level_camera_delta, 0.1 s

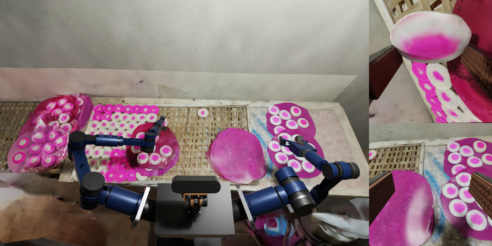R 540 998 503, -2 65 76, 100 7 -3, 75. L -158 1269 757, 10 73 67, -34 66 -67, 64. Camera 1352, 0 86 51, 100 0 0

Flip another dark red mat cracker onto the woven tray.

R500500500500500500500 L512492508503467465481
